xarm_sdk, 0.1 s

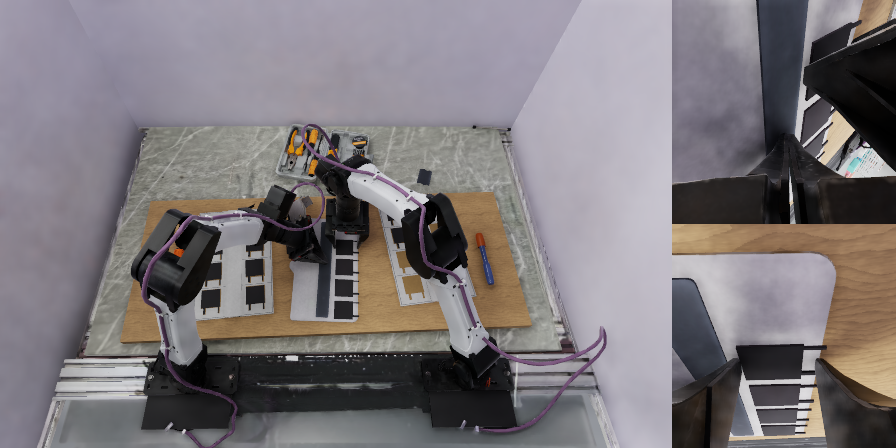R 325 -43 33, 0 -2 -100, -4 -100 2, 55. L 280 16 33, 8 -71 -70, 4 -70 72, 0. Camera -164 10 964, 50 -2 -86, -1 -100 2
right.set_servo_cartesian([325.0, -42.9, 32.9, 179.0, 0.1, -2.5])
right.set_gripper_position(531)
left.set_servo_cartesian([280.3, 16.4, 32.7, 134.2, -1.6, 4.8])
left.set_gripper_position(0)

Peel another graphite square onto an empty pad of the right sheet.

right.set_servo_cartesian([329.2, -34.5, 62.8, 182.8, -3.6, -2.2])
right.set_gripper_position(550)
left.set_servo_cartesian([278.5, 21.1, 25.0, 136.3, -0.4, 5.6])
